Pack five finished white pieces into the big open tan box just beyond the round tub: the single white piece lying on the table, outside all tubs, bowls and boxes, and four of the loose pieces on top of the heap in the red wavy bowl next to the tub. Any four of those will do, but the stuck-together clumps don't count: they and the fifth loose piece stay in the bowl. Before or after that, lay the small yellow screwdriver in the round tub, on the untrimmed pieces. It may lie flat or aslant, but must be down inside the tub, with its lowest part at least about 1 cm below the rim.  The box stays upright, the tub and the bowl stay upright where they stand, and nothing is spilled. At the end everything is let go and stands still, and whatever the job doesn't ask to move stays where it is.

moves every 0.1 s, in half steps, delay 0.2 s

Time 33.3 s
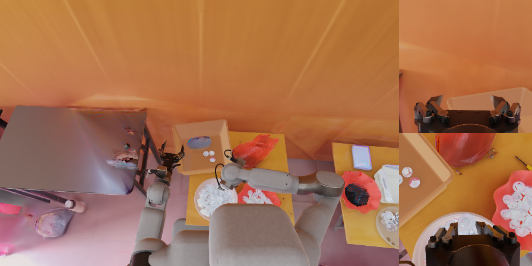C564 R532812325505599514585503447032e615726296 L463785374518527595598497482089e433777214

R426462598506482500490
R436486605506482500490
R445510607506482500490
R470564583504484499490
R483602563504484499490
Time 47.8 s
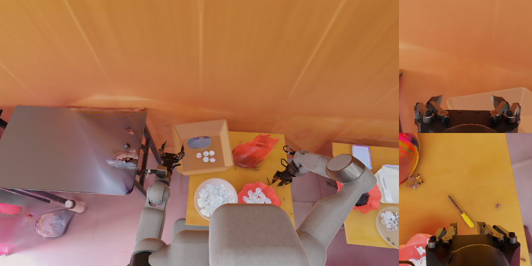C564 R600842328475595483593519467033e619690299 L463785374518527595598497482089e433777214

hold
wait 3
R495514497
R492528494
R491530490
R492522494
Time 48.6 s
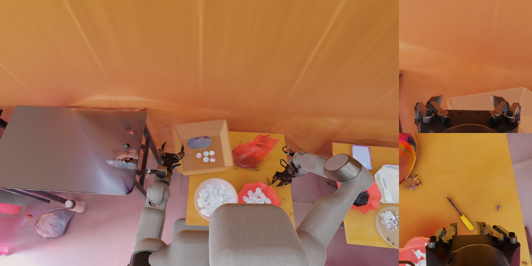C564 R600844328475595483593518467033e618691300 L463785374518527595598497482089e433777214

R493518498
R493516498
R496510499500500500495
R496504501500500500495
R496504501500500500486
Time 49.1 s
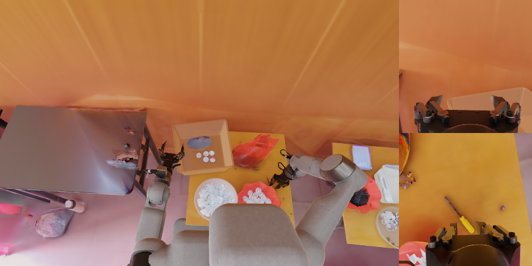C564 R599850326475595483593518467032e617696301 L463785374518527595598497482089e433777214

R498504501500500500488e507508494
R499502498500500500475e509506493
R499500498500500500481
R499500498500500500490
R498500499500500500491
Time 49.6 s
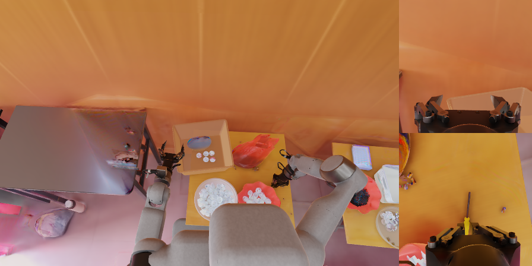C564 R598851327475595483593518467010e618696301 L463785374518527595598497482089e433777214

R499500498500500500491
R510480506
R522460512
R535446521
R537442519
R522464512e461460530
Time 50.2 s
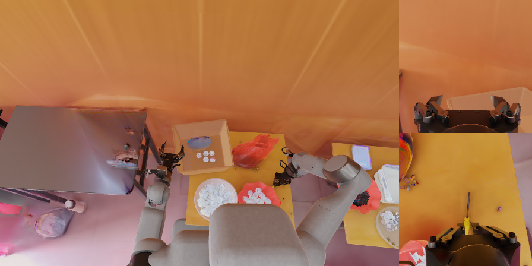C564 R601845328475595483593518467010e618693300 L463785374518527595598497482089e433777214

R511488503e476486517
R505502495
R501502496
hold
hold
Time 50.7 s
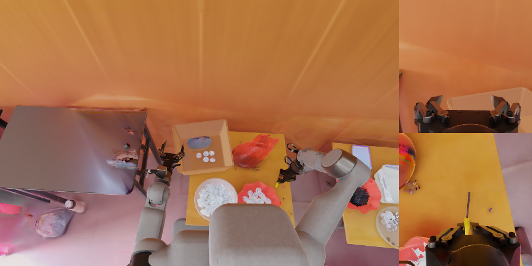C564 R605839330475595483593518467010e614685303 L463785374518527595598497482089e433777214

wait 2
R500470500500498500491
R498440499
R479406500502494499491
R460386491502492499491
R422402481502492501491
R394428470502492501491
R387462461501490502491e484454488
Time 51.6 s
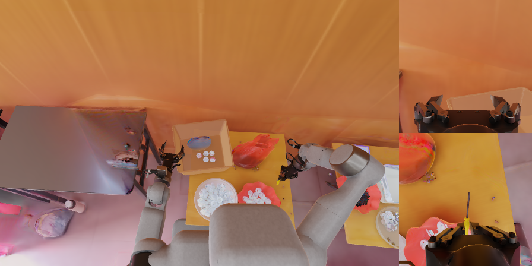C564 R599820330477596484594518471010e612669300 L463785374518527595598497482089e433777214

R399484466500492500491e493480496
R413498471501494502491
R425500478502494501491
R427502479e603582446
R415500480501496504491
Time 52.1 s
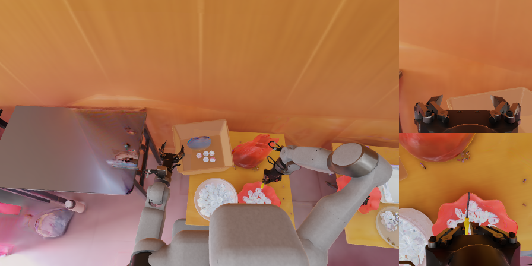C564 R577813323478596484596518476010e610660297 L463785374518527595598497482089e433777214

R401498480503494503491e561610466
R393498474503492503491
R378502466501494504491
R370504466502492501491e488610524
R366518459501492504491
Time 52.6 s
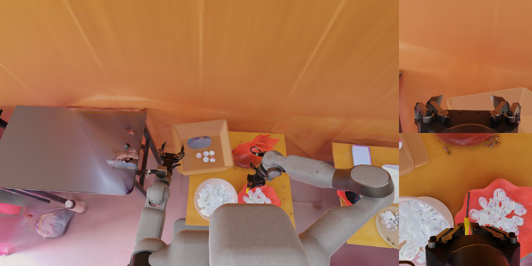C564 R557814317479597485596518480010e629684287 L463785374518527595598497482089e433777214

R368528461503490503491
R396556463502490501491e438586547
R416576468502492499491e447608526
R454572478
R476554490
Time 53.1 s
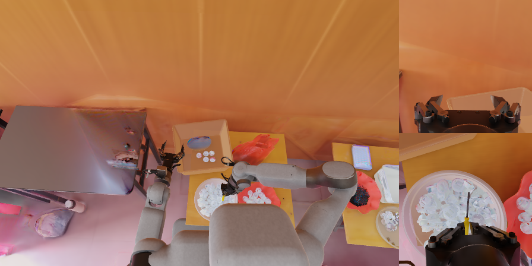C564 R524823308480597486598518489010e618708299 L463785374518527595598497482089e433777214

R497528505502500499517e497532490
R500510500500498500517e503522489
R499500502501500502513
R499500504
hold
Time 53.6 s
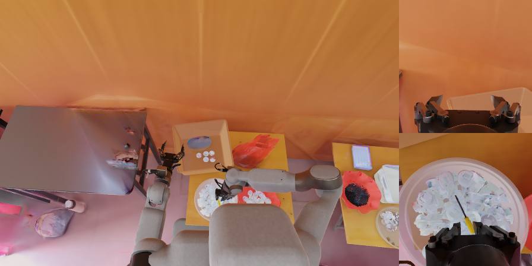C564 R519833305480597486598518490024e613720300 L463785374518527595598497482089e433777214

hold
hold
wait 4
R500476500
R500450500
R505418496500500500540e531490477
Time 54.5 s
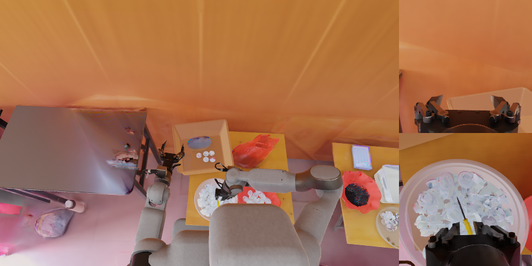C564 R519832306480597486598518490025e614720299 L463785374518527595598497482089e433777214

R512400490500500500540e540494466
R506410484501500502540
R504426486501498502532
R504460493501498502520e515498485
R502486499501500502509e507510490
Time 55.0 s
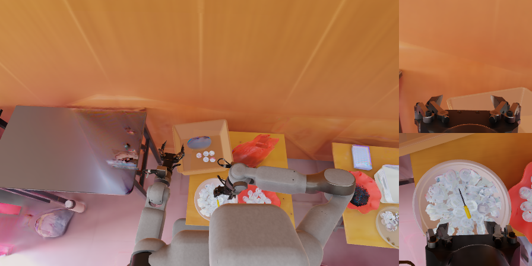C564 R521814304481597486598518489067e620716295 L463785374518527595598497482089e433777214

R500500492
hold
hold
hold
hold
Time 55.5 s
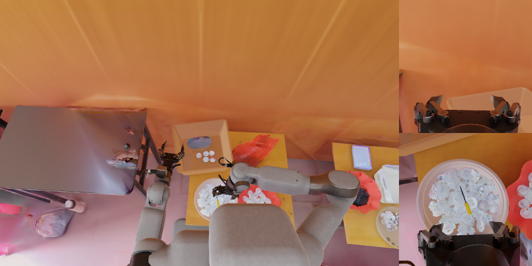C564 R521809304480597486598519489087e622716293 L463785374518527595598497482089e433777214

hold
hold
hold
hold
hold
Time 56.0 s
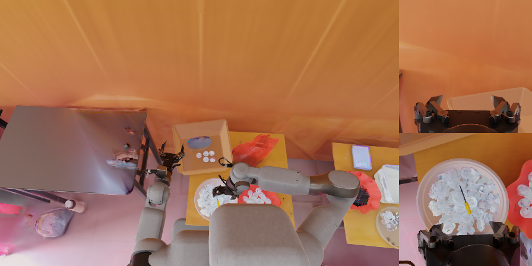C564 R521809303480597486598519489087e622716293 L463785374518527595598497482089e433777214

hold
hold
hold
hold
hold
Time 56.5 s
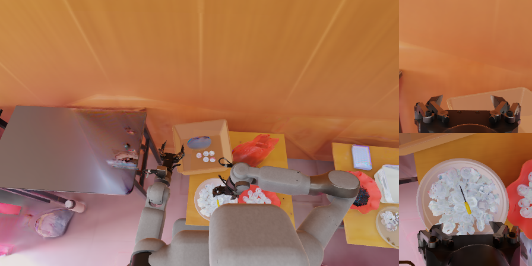C564 R521809303480597486598519489087e622716293 L463785374518527595598497482089e433777214

done
